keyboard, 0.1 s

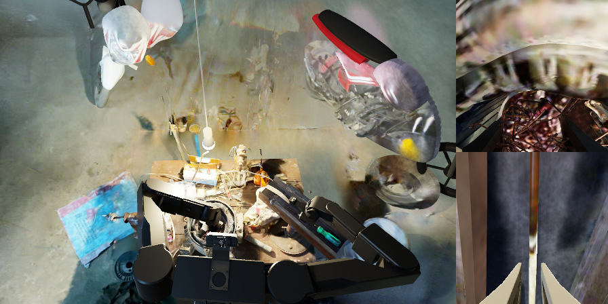R 361 1162 393, -4 100 3, 59 0 81, 17. L -80 1342 375, -8 92 -38, -83 15 54, 47. Camera 1446, 1 84 54, 100 -1 0

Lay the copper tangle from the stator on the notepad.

L> x10
